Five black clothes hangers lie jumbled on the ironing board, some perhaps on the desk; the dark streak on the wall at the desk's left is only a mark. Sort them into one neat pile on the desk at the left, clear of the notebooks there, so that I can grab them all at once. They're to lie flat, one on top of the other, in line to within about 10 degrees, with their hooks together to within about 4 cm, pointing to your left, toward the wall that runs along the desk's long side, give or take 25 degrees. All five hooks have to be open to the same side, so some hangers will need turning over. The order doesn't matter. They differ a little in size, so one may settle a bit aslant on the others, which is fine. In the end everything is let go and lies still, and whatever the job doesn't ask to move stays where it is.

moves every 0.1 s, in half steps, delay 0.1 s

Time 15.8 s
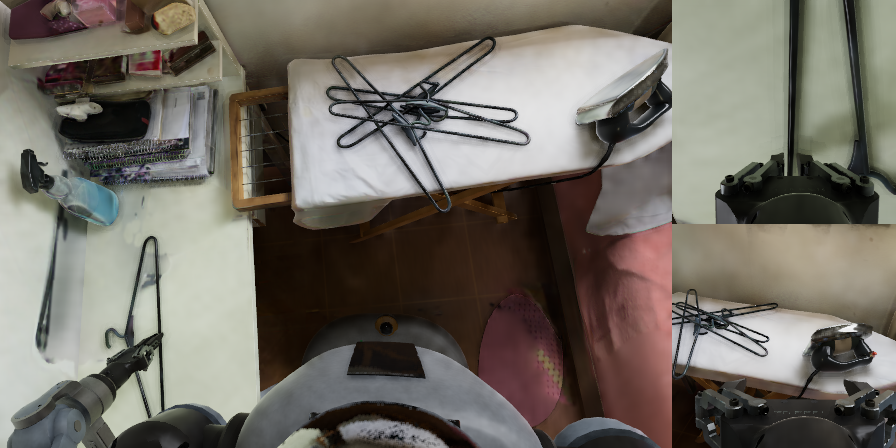C575 R615660289474558578595500531103e602632147 L370735246511585552403521487015e392610148

L497480492500500500506
L500472496500500500505
L499470494
L504474496
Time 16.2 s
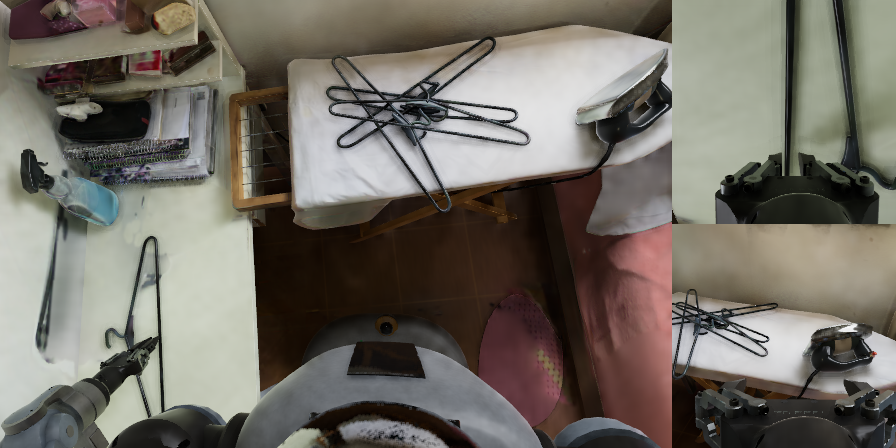C575 R615660289474558578595500531103e602632147 L369732244510585551403520486019e394608147

L504474496
L502472496e521498486
L499470494e525500484
L500470498
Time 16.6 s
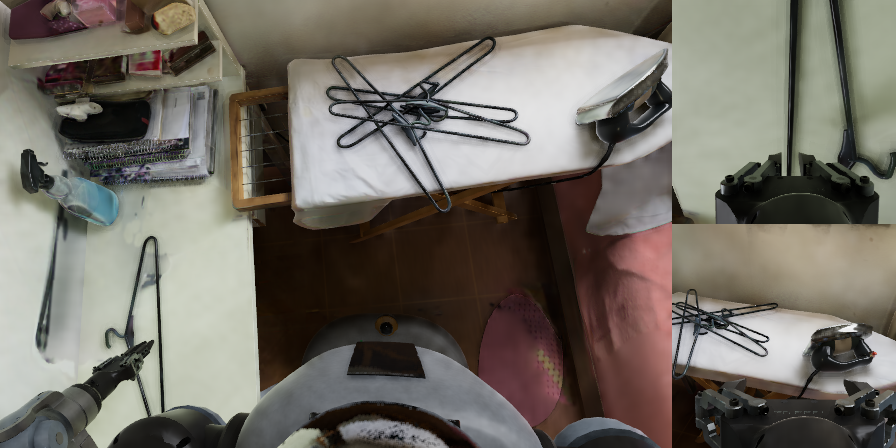C575 R615660289474558578595500531103e602632147 L369727242510585551403520486019e397605145

L502470498
L502478496
L502490500e513508491
L502496502e509514493
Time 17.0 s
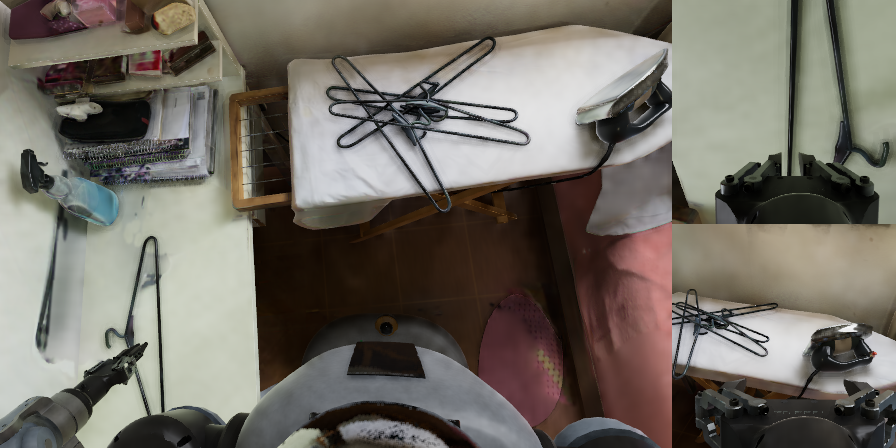C575 R615660289474558578595500531103e602632147 L369721241510585551403520486019e400603143

L503496508
L503498506
L502498504
L502498504
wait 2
